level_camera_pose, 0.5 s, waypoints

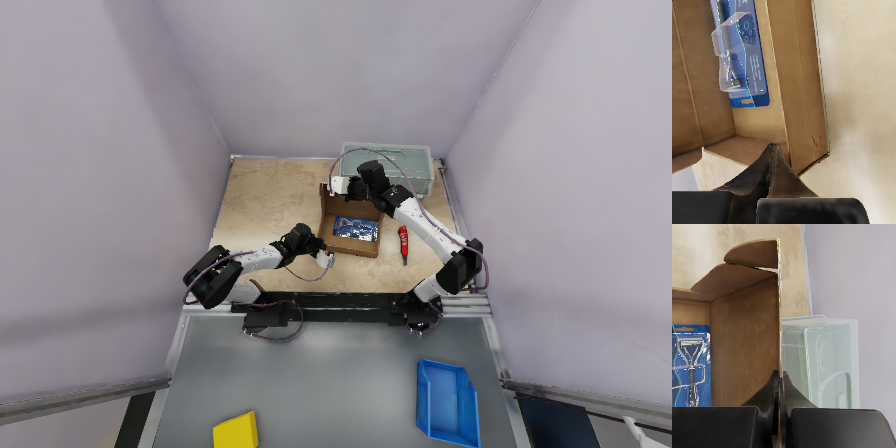R 61 700 528, -58 56 58, 12 -65 75, 2. L -43 912 406, 70 62 36, -25 68 -69, 0. Camera 978, 1 88 47, 100 -2 0
R515675382442556558512435575002 L489728352570562536475568431000

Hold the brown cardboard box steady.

R514675389438555556509434575000 L489728351569562536475568430000
